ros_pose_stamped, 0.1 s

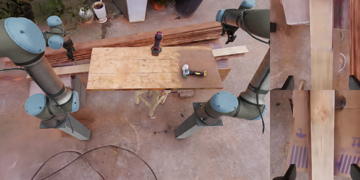R 613 -761 746, -1 1 -100, 99 12 -1, 87. L 459 438 750, 0 0 -100, 99 12 0, 88. Camera -301 -19 1667, 45 -1 -89, -1 -100 0
right_pose: {position: {x: 0.6130, y: -0.7610, z: 0.7457}, orientation: {x: -0.663, y: -0.749, z: 0.000, w: 0.006}}
right_gripper: {position: 0.0870}
left_pose: {position: {x: 0.4591, y: 0.4381, z: 0.7504}, orientation: {x: -0.662, y: -0.750, z: 0.002, w: 0.000}}
left_gripper: {position: 0.0876}

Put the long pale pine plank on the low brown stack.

right_pose: {position: {x: 0.6111, y: -0.7626, z: 0.8152}, orientation: {x: -0.663, y: -0.749, z: -0.003, w: 0.003}}
right_gripper: {position: 0.0876}
left_pose: {position: {x: 0.4571, y: 0.4381, z: 0.8156}, orientation: {x: -0.662, y: -0.749, z: 0.001, w: -0.001}}
